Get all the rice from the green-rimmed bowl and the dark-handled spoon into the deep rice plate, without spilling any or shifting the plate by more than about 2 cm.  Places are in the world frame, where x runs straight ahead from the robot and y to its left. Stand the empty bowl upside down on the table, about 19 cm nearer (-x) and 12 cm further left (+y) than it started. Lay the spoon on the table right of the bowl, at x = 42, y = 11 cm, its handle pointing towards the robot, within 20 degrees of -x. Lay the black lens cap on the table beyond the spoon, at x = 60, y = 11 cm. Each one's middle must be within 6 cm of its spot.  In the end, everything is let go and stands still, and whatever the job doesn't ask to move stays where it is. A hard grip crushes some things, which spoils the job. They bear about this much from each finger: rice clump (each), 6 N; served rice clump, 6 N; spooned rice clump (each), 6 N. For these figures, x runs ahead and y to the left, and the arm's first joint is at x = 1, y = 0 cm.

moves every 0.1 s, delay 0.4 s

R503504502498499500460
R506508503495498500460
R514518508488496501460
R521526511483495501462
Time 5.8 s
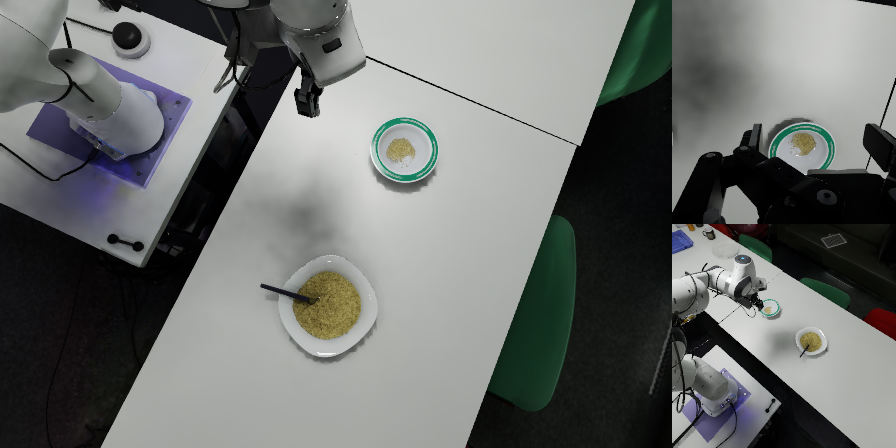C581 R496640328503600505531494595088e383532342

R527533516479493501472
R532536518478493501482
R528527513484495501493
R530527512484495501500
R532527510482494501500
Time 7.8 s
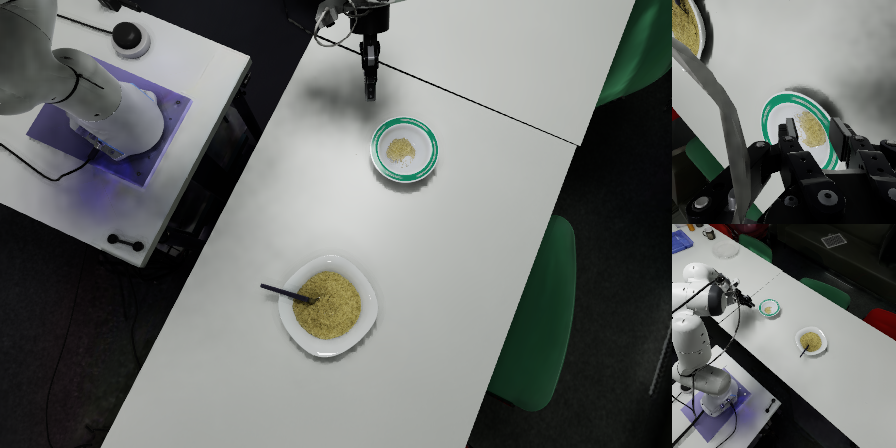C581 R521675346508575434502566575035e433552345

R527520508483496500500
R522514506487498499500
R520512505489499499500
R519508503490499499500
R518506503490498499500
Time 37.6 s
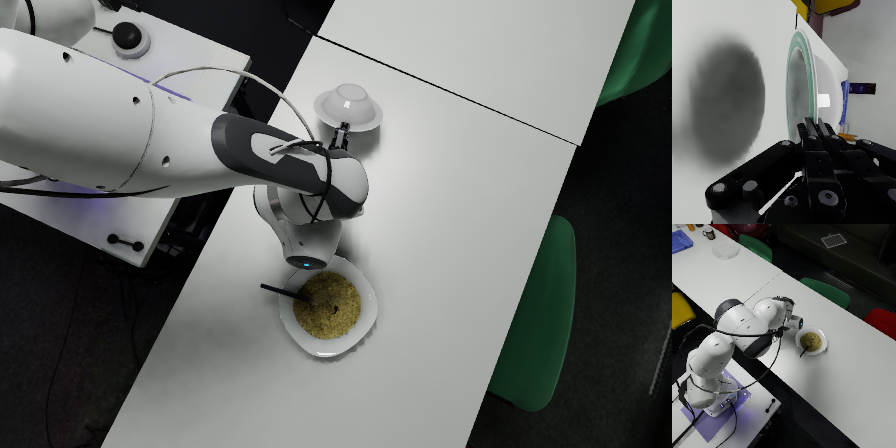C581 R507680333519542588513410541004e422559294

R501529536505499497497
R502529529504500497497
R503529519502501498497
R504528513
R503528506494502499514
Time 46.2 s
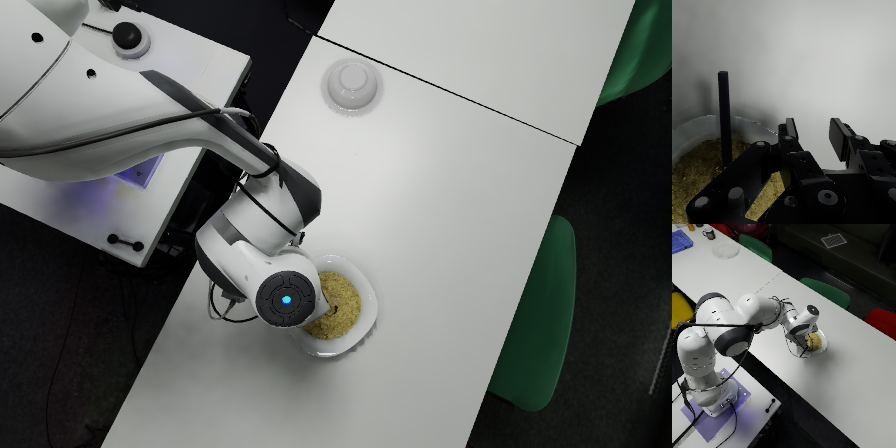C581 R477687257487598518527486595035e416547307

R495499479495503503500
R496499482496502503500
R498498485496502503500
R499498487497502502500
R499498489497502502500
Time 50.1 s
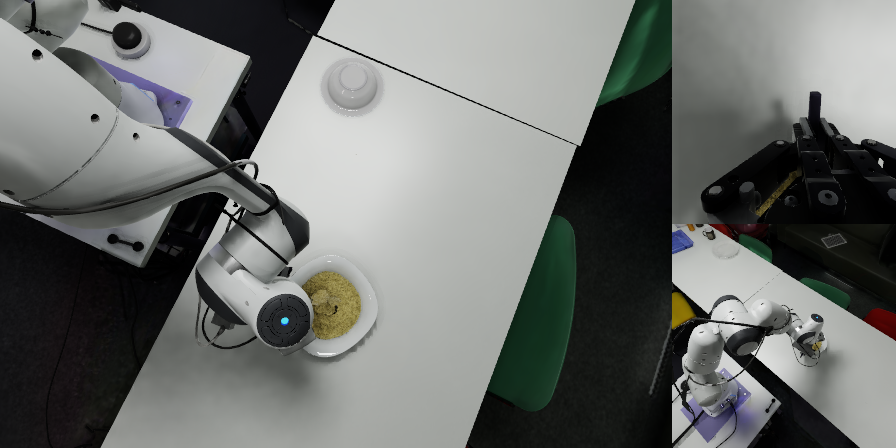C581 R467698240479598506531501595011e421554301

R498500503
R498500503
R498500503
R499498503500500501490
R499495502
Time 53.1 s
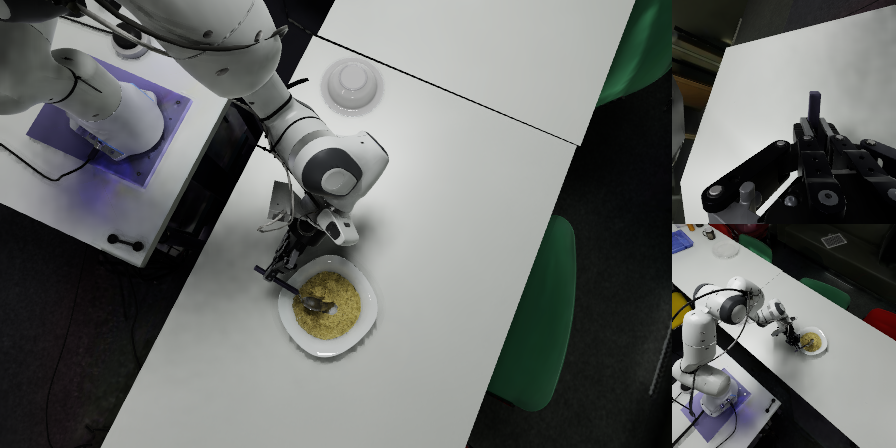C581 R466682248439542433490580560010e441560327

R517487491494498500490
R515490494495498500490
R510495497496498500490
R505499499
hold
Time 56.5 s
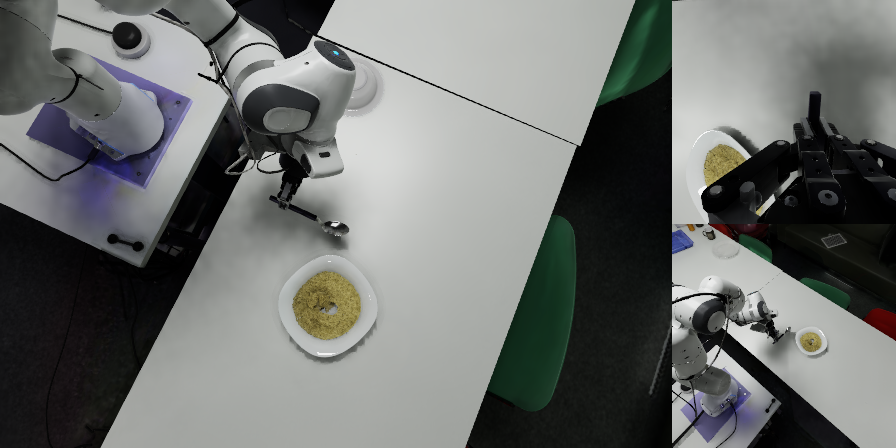C581 R473687289469584455524552582010e418542333

R494508538514503485490
R495509542515503483490
R496506535513503486490
R495508537514503485490
R496508538514503484490
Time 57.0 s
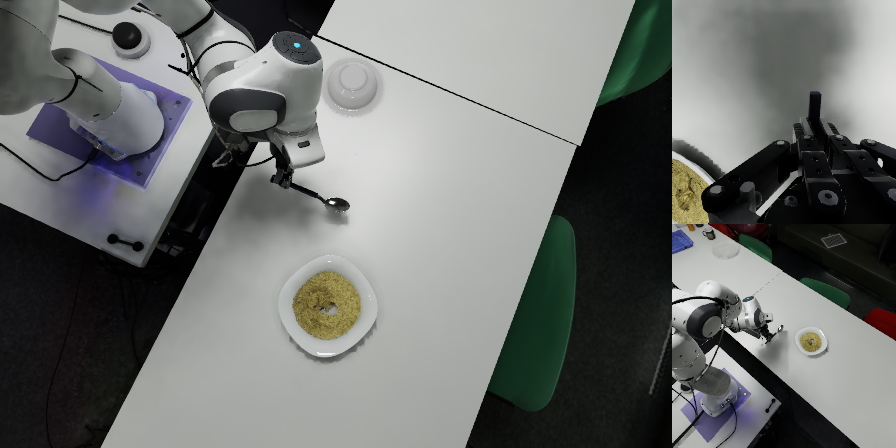C581 R473692302484594470533533588010e413539333

R496506530511502487490
R495508526509501490490
R498510523508501491490
R500510519507501493490
R500514516505502495490
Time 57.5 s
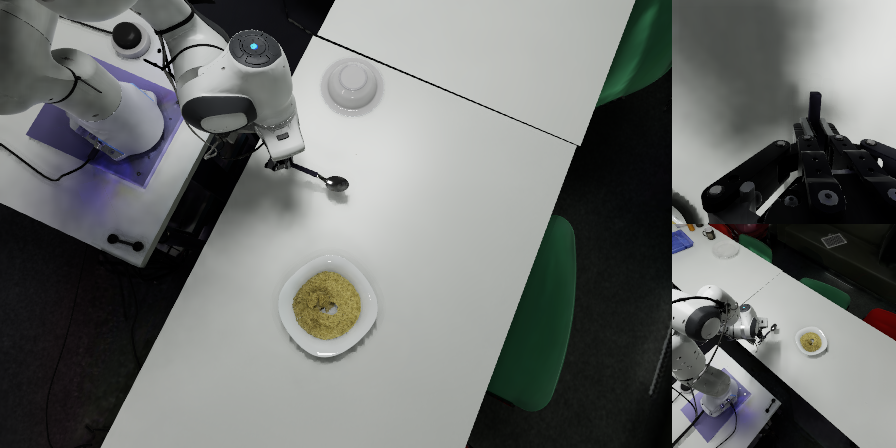C581 R473697315500599485539514591010e412539332

R501514512503502497490
R501514510502502498490
R501513508
R503511506
R504510504
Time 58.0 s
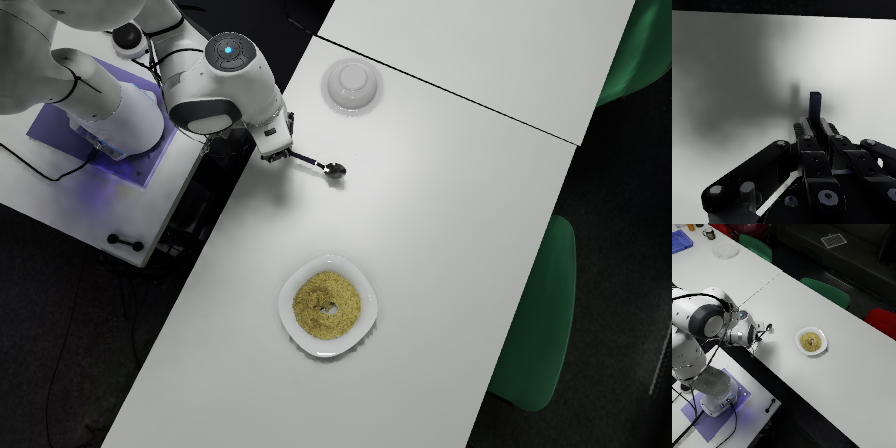C581 R472701323510599494539502592010e415540332

R505509502
R505509500
R504508499
R504507499
R504505499
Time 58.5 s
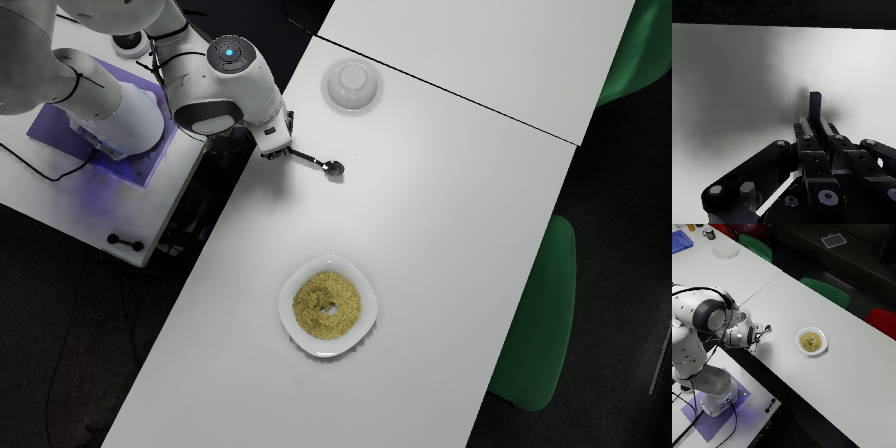C581 R471705326510599495540501592010e420542334

R504503500
R504502500500501498517
R504501500500501498517
R503501500500501499516
R502501500500501500507
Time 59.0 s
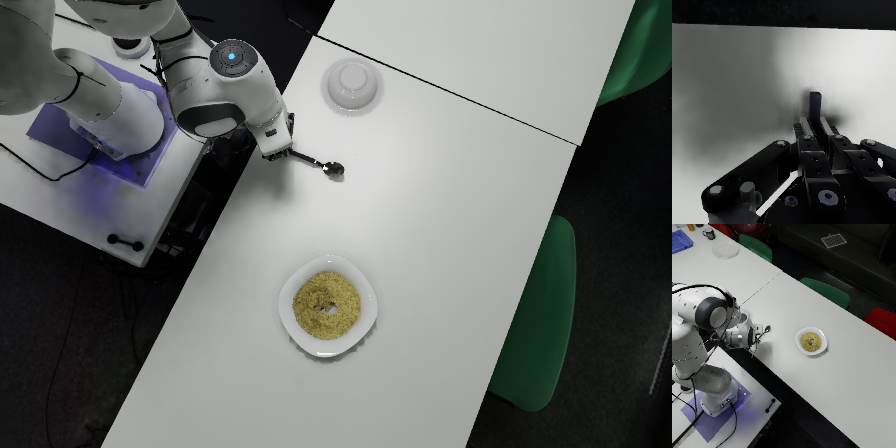C581 R471707326510599495540501592010e423544335

hold
hold
hold
hold
hold
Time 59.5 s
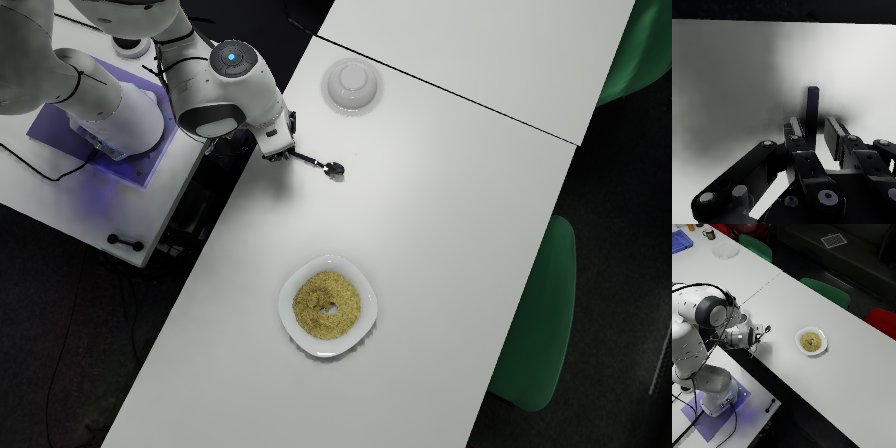C581 R472707326511599495541500591027e424545335

hold
hold
hold
hold
hold
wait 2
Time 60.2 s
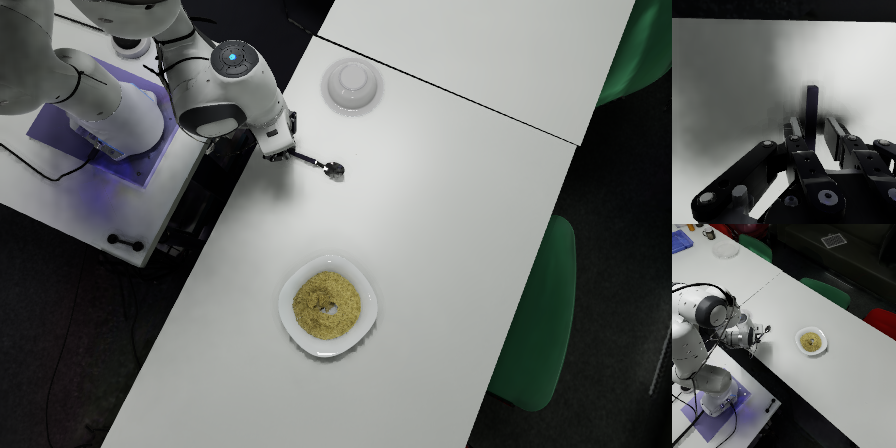C581 R473707326511599495541500591027e424545335

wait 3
R500494499
R501489499501500502500
R503473497502500504500e463481478
R506457494503499505500
R500448479502498504507e435470495
R491445466502497504507e431470511
R479456458500496502500
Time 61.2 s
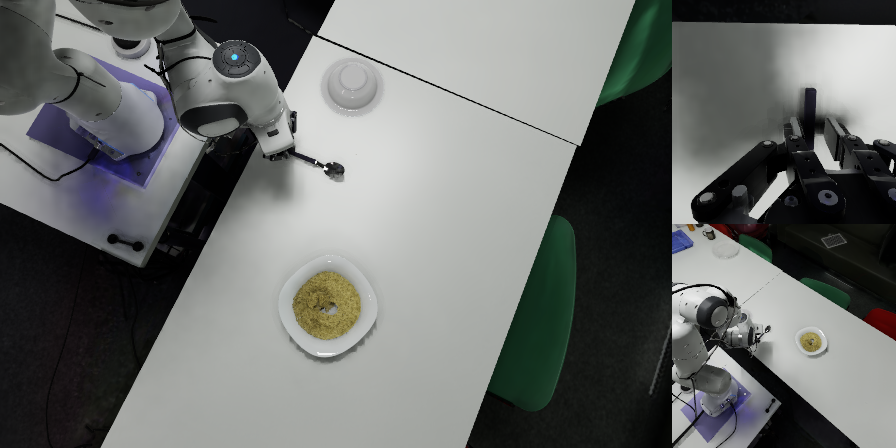C581 R472707327509600496541500591027e422544334

R470469456499495501500
R465481458499496500500
R472489472499497500500
R475491471500497499500
R475491468500497499500
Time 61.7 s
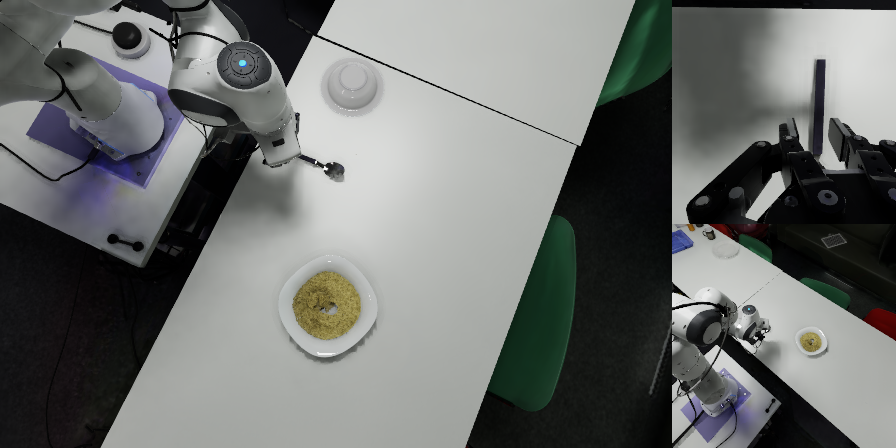C581 R473694319504600501542498591034e407537330

R472489461500496499500
R478490469499497499500
R477489468
R475489468500497499500
R472489463500497499500
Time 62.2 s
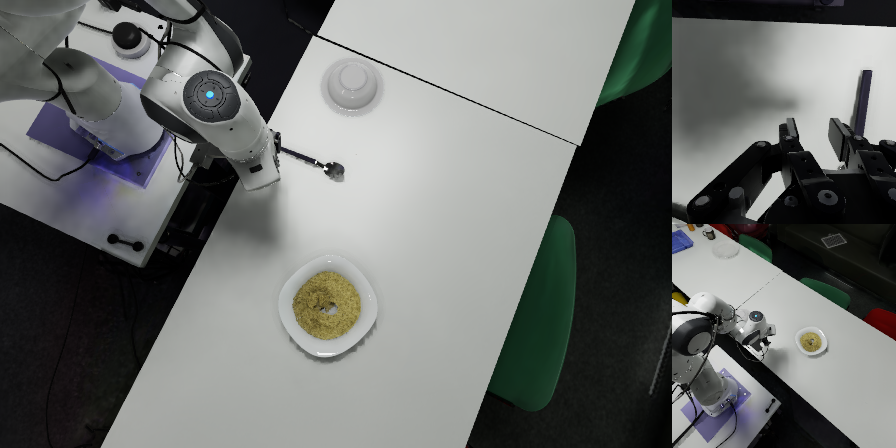C581 R464691306504600502539496592034e400535332

R468489461501497499500
R465489461501497499500
R466490465501497499500
R464490468501497499500
R462491470501496499500
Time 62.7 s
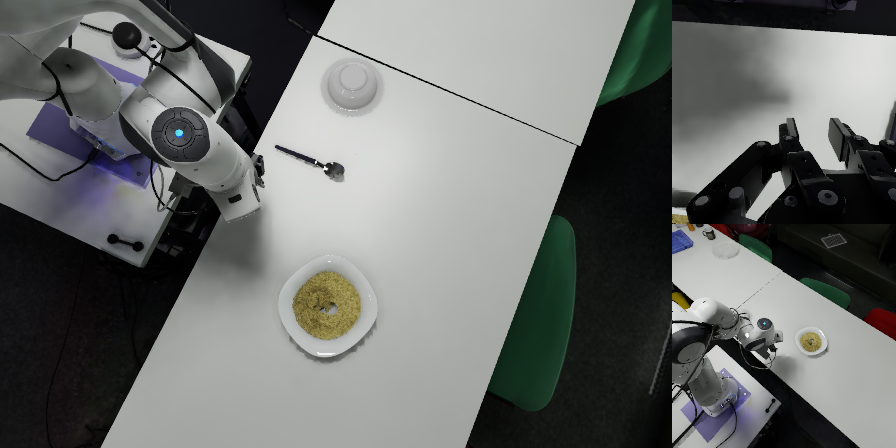C581 R456689293504600503537496593034e396534331

R463491474501497499500
R460492477501497499500
R458493479501497499500
R458494481500496500500
R456494484500496500500
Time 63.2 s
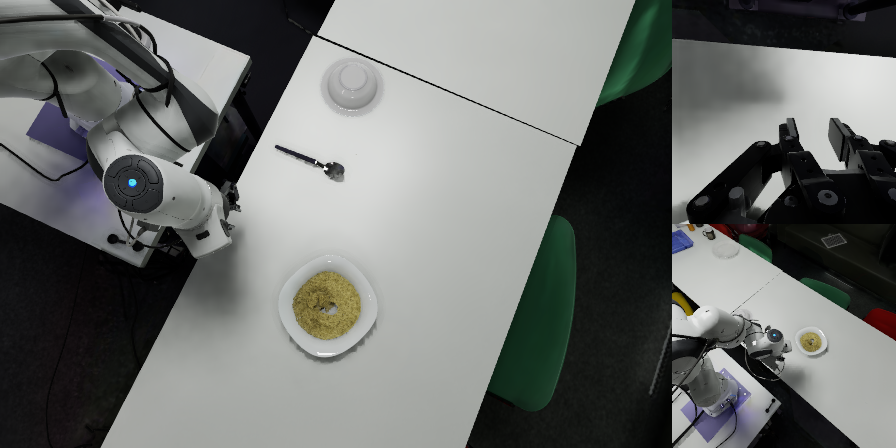C581 R444687279504600505534494594034e392533329

R453495486501496500500
R453495488501496500500
R451496490501496500500
R450497492501496501500
R449497494501496501500
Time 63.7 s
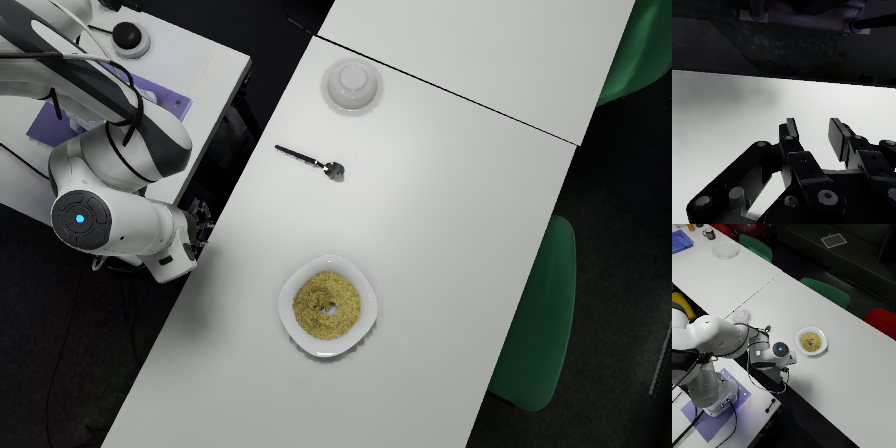C581 R430687271504600508532491594034e388533328

R464496497500496500500
R464496498500496500500
R461497498500496500500
R457497497500496500500
R464497498
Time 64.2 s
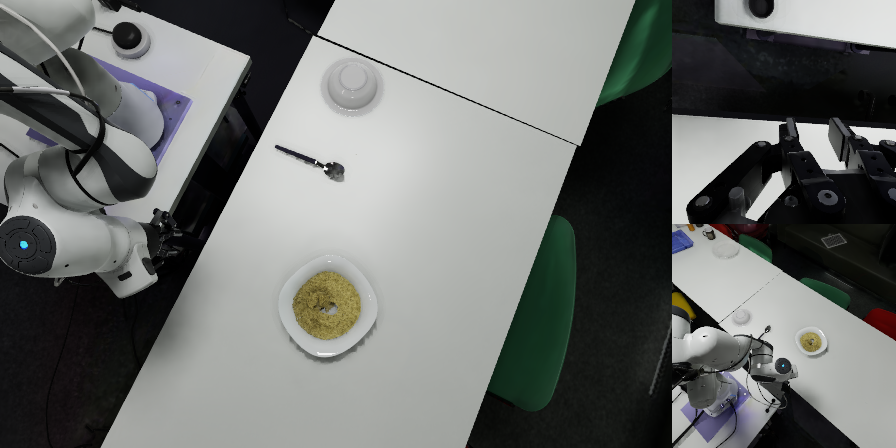C581 R412688267502599511530489595034e384533327

R468497498500497500500
R473497499
R476497499
R478497499500497500500
R481497499
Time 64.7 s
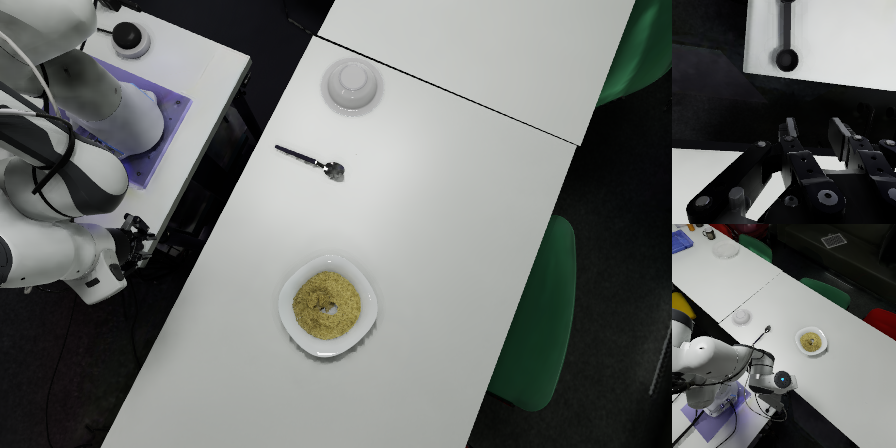C581 R400688265502599512528488595034e381533327

R483497499
R485497498
R486497498
R486497498
R486498498500498501500
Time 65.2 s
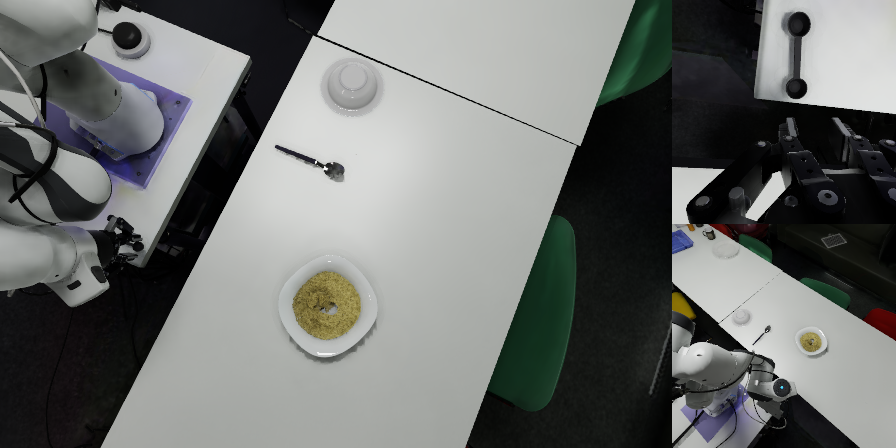C581 R391689264501599513526487596034e380533327

R489498498
R492498498
R494497498
R494497498
R496498498
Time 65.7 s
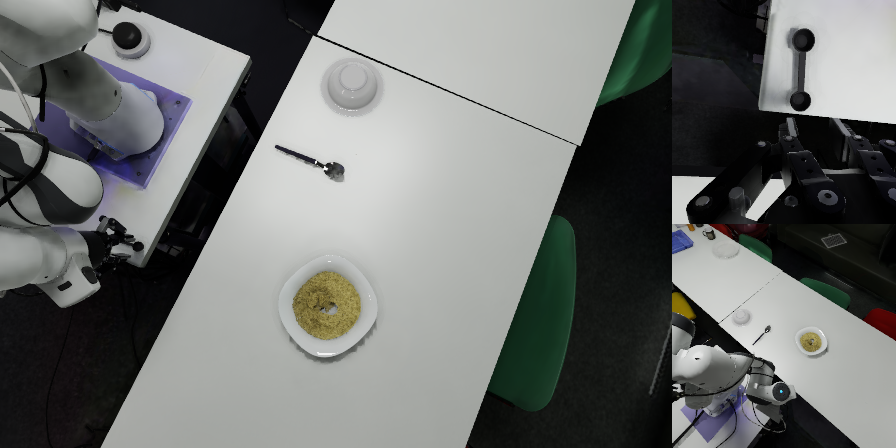C581 R387689264501599513526487596034e379533327

R498498498
hold
hold
R502499501
R502499501
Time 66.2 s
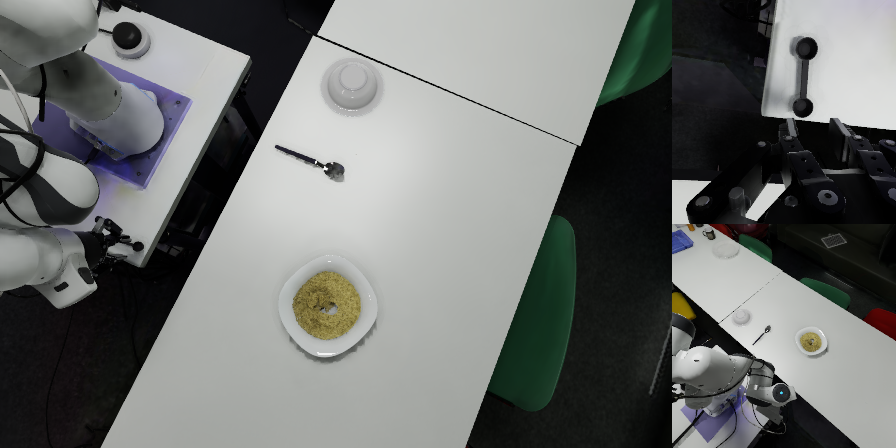C581 R386688264500599514525487596034e378533327

R502499501
R502499501
hold
hold
hold
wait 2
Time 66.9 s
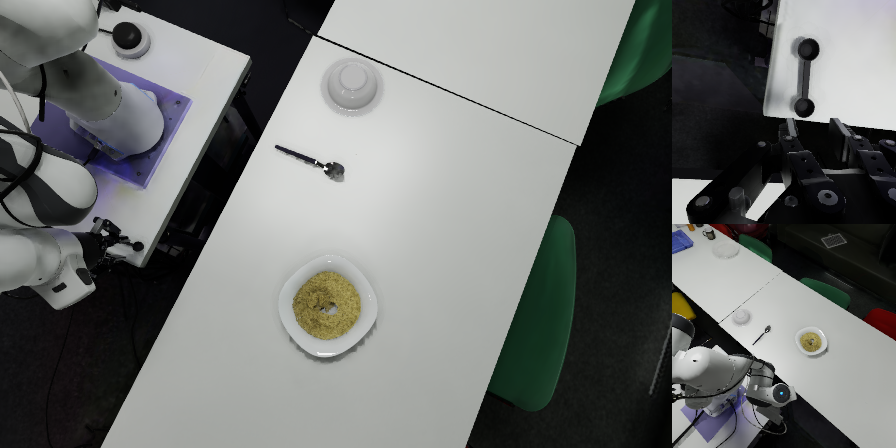C581 R385688263500599513525487596034e378533327

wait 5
R497503501
R493507503
R486514507500502500500
R480520508
R477526508499502501500
R476530507
R481530504
R485530501
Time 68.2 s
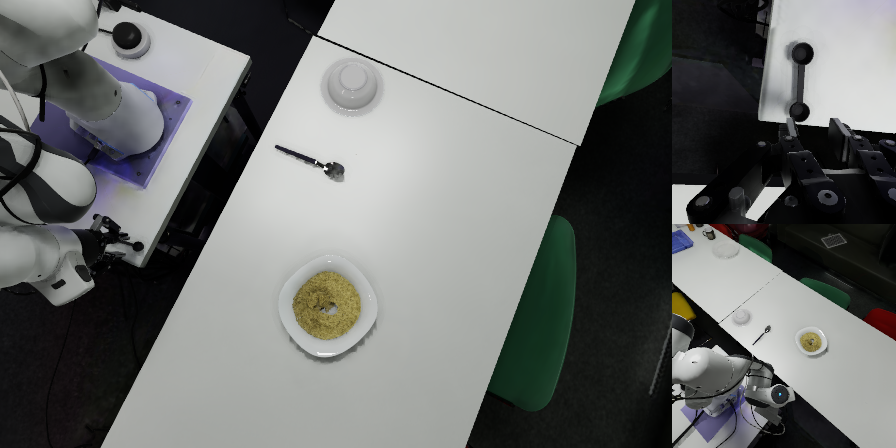C581 R385689265500599514526486596034e378533328

R489526498
R492522497
R495518495
R496516494
R496513493
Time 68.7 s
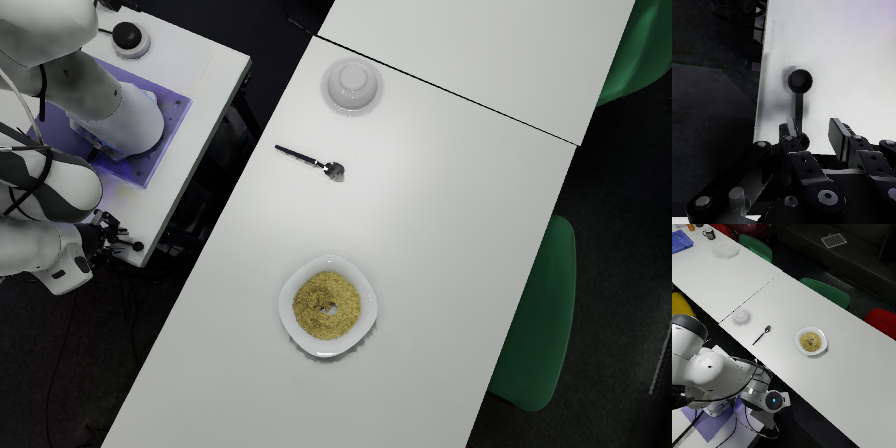C581 R379696269502599513528487595034e380534320

R496512493
R495510493
R495509494
R495508494
R495507494
